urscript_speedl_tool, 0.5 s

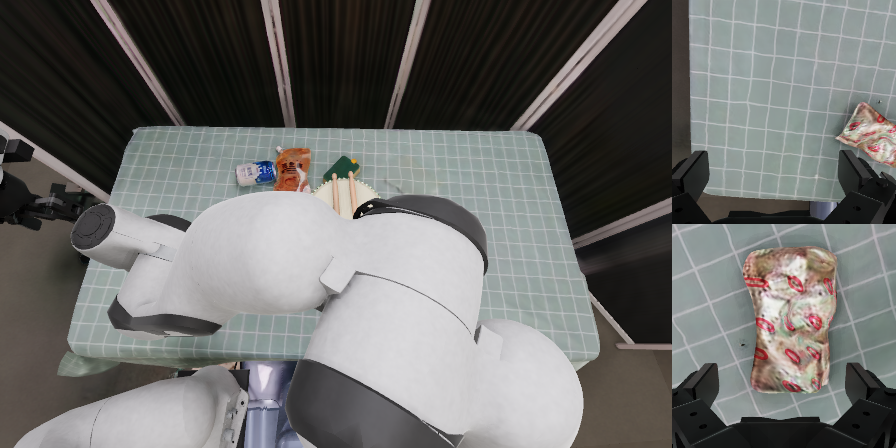R -336 727 158, 0 100 2, -39 2 -92, 85. L -530 554 216, 0 100 -1, 100 0 7, 85. Camera 847, 1 93 37, 100 -1 0

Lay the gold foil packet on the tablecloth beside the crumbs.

speedl(in_tool([-0.001, 0.001, -0.001, 0.00, 0.00, 0.00]), a=5) # right
rq_move(0) # right
speedl(in_tool([0.000, 0.000, 0.000, 0.00, 0.00, 0.00]), a=5) # left
rq_move(0) # left
